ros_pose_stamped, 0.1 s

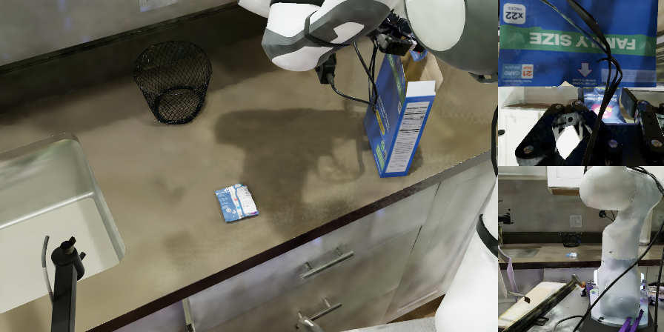R 520 -81 268, -3 -92 -39, 100 -3 1, 55. Camera -243 352 824, 66 -11 -74, -16 -99 0
pose: {position: {x: 0.5199, y: -0.0815, z: 0.2680}, orientation: {x: 0.600, y: 0.579, z: -0.394, w: 0.386}}
gripper: {position: 0.0548}

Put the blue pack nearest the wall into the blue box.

pose: {position: {x: 0.5197, y: -0.0824, z: 0.2688}, orientation: {x: 0.597, y: 0.579, z: -0.398, w: 0.386}}
gripper: {position: 0.0879}
